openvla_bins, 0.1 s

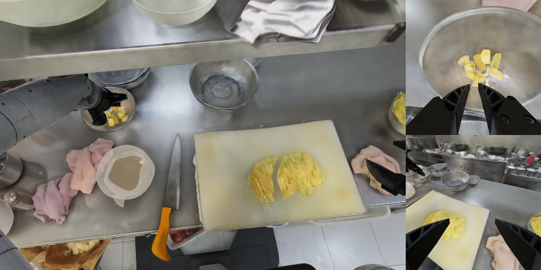R 420 49 579, -40 -40 82, 87 -46 20, 89. L -297 -103 836, 6 2 100, -99 12 5, 26. Camera 773, 0 -42 -91

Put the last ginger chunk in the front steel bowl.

128 128 128 128 128 128 253 128 128 126 128 128 128 75
